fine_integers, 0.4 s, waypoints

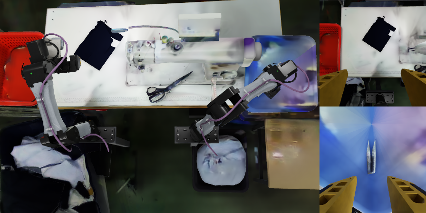R 207 -557 402, 8 -12 -99, -72 -70 2, 52. L 274 294 625, 48 1 -88, 2 -100 -1, 93. Camera -122 -200 1679, 19 9 -98, 1 -100 -9
20679,-55693,40212,28174,-11858,1902,5220,27381,29433,62455,-30316,-217,-7800,9300

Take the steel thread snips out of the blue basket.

22088,-56680,38812,28253,-11736,2720,5110,27378,29429,62467,-30317,-217,-7806,9300
